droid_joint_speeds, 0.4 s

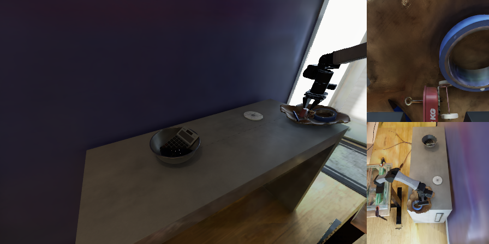R joints -24 137 113 -66 0 61, 419 -141 62, 0 0 -100, -100 -9 0, 18. Camera 129 759 431, 75 -41 -51, -50 -87 -3

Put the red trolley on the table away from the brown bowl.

[0.12, -0.19, 0.16, -0.24, -0.01, 0.12, 1.00]
